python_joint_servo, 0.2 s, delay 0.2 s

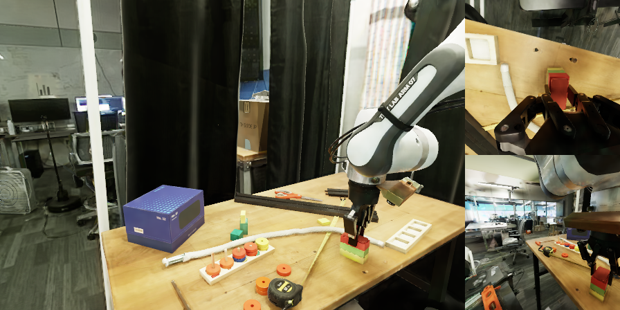R joints 3 -8 -30 -154 -4 150 -24, 375 -184 56, 4 0 -100, 1 100 0, 32. Camera 129 478 448, 72 -66 -24, -68 -73 -3
arm.servo_j([0.044, -0.138, -0.528, -2.693, -0.064, 2.613, -0.419])
arm.gripper.move(0.032)

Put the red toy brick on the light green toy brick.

arm.servo_j([0.048, -0.128, -0.527, -2.672, -0.060, 2.567, -0.426])
arm.gripper.move(0.054)
